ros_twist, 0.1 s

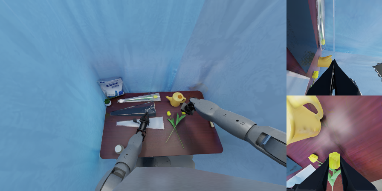R 525 -299 95, 12 -3 -99, -55 -84 -5, 28. L 513 29 81, 95 -30 9, -2 23 97, 0. Base. Head 0 60. Camera 161 59 982, 51 0 -86, 0 -100 -1

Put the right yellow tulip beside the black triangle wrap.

right_twist: {linear: {x: 0.021, y: -0.031, z: 0.011}, angular: {x: -0.01, y: -0.19, z: -0.72}}
right_gripper: {position: 0.021}
left_twist: {linear: {x: 0.000, y: 0.000, z: 0.000}, angular: {x: 0.00, y: 0.00, z: 0.00}}
left_gripper: {position: 0.000}
cmd_vel: {linear: {x: 0.000, y: 0.000}, angular: {z: 0.00}}
head: {pan: 0.00, tilt: 0.00}
